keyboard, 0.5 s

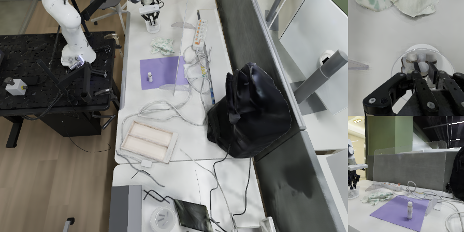R -153 1015 1306, 14 99 2, -99 14 -10, 22. Camera 1092, 1 89 46, 100 -1 0

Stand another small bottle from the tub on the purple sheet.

> a2 r64 s86 k10 q1 l1 x22
